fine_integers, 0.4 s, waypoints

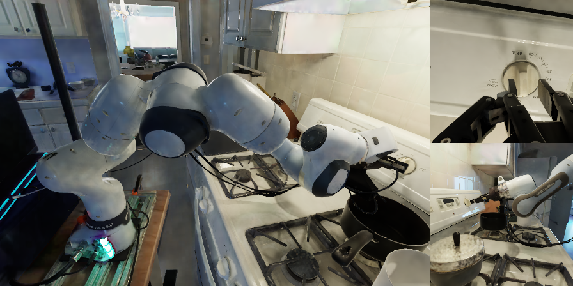R 870 11 193, 91 22 -36, -29 95 -15, 31. Camera 322 -502 532, 2 88 -47, 100 -2 1
87017,1086,19302,-3835,19006,543,3137

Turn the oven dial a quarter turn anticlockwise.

88755,1440,18952,-4116,18704,260,3222
